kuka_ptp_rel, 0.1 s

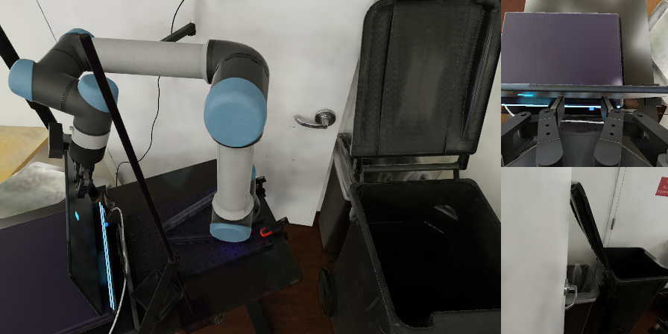R joints -27 -94 93 66 78 -205, -420 5 367, -47 0 -88, -1 100 0, 45. Camera -208 -623 1014, 25 61 -75, 93 -38 0

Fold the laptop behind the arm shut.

PTP_REL {A1 0.27, A2 0.57, A3 -0.63, A4 0.02, A5 0.11, A6 0.24}
GRIP(44.8)
